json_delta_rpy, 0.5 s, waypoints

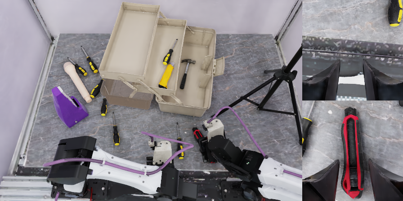R 162 -165 32, 69 31 -66, 41 -91 1, 51. L 48 14 78, 64 5 -77, 9 -100 0, 35. Camera -169 17 962, 50 3 -87, 2 -100 -3

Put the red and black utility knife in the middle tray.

{"right": {"position": {"x": 7.4, "y": 7.6, "z": -14.2}, "rotation": {"roll": 0.8, "pitch": -0.7, "yaw": 0.7}}, "left": {"position": {"x": -0.2, "y": 0.1, "z": 0.3}, "rotation": {"roll": -0.1, "pitch": 0.2, "yaw": -0.1}, "grip": 0.38}}
